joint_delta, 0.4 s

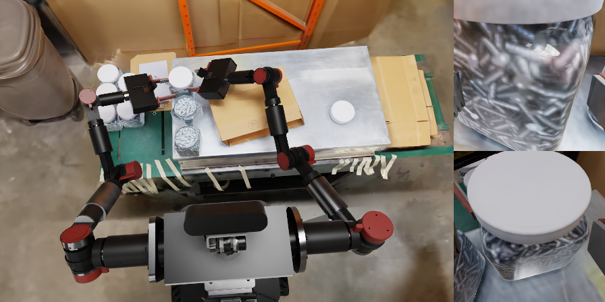R joints 162 -114 -74 -39 22 77 -55, 588 82 290, 33 76 -56, 92 -39 0, 70. L joints -132 -96 74 -67 -60 91 73, 595 184 233, 27 -93 -25, -96 -28 0, 68. Camera -6 -3 1303, 29 -2 -96, -7 -100 0

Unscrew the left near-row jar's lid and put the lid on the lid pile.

R378403399293300443767500 L500500500500500500500499
